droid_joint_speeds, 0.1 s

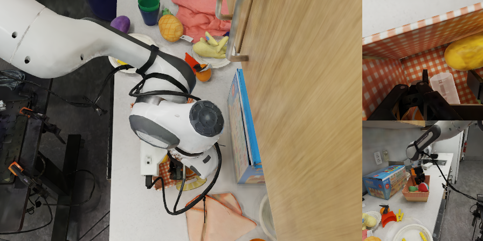R joints -2 44 -14 -83 15 112 -20, 644 -131 38, -22 12 -97, 2 99 12, 56. Camera 662 -425 848, 1 46 -89, 100 -3 0

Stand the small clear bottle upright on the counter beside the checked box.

[-0.01, 0.22, 0.08, 0.36, -0.21, -0.22, -0.44, 0.46]
